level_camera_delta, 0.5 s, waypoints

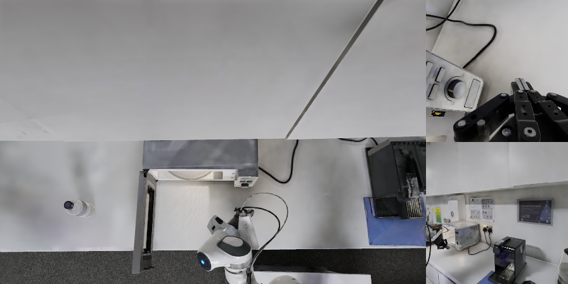R 151 1448 127, 54 65 54, 27 47 -84, 0. Camera 1532, 0 96 28, 100 0 0

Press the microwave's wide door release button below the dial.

R481515528508413441501
